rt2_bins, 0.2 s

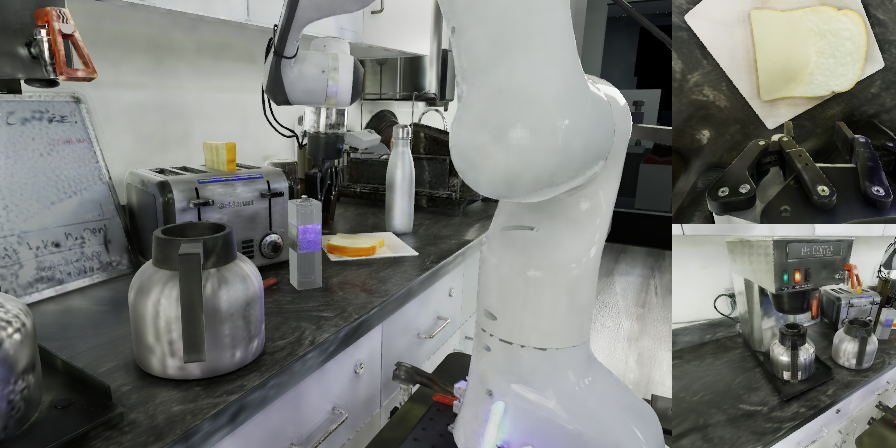R 511 -357 89, 6 1 -100, -23 97 0, 50. Camera -99 511 313, 54 -81 -23, -83 -55 0

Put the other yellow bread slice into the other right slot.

0 127 128 116 128 129 129 100
